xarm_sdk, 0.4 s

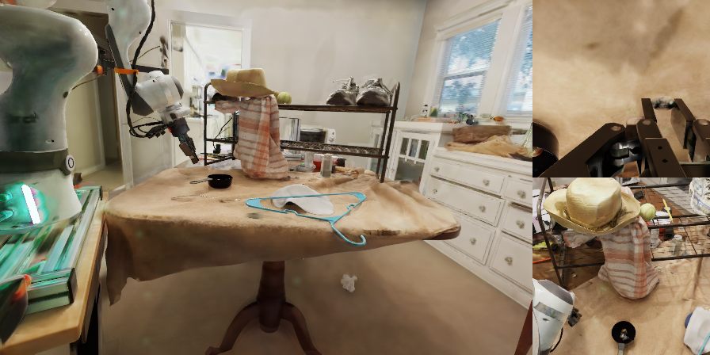R 399 359 73, 41 -9 -91, 39 92 8, 17. Camera 174 -644 256, 48 85 -24, 88 -48 6
arm.set_servo_cartesian([399.0, 359.1, 72.9, 174.8, 24.6, 155.0])
arm.set_gripper_position(171)

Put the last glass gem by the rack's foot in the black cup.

arm.set_servo_cartesian([439.9, 270.3, 96.2, 174.1, 6.1, 136.8])
arm.set_gripper_position(0)
